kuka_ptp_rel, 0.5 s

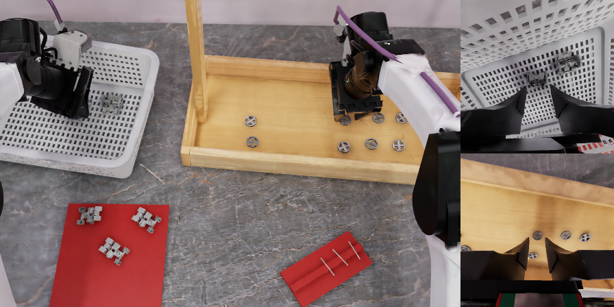R joints 9 135 114 -47 3 3, 511 -220 32, 38 3 -92, 11 -99 1, 36. L joints 6 128 98 -32 15 24, 512 334 29, 48 -21 -85, -37 -93 2, 54. Camera -23 -3 841, 47 2 -88, 3 -100 0

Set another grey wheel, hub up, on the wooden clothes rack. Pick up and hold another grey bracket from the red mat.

R: PTP_REL {A1 -0.06, A2 0.00, A3 -0.86, A4 0.89, A5 -0.02, A6 -0.06}
R: GRIP(36.5)
L: PTP_REL {A1 -0.90, A2 -3.54, A3 6.99, A4 -9.41, A5 -3.20, A6 -6.65}
L: GRIP(53.4)
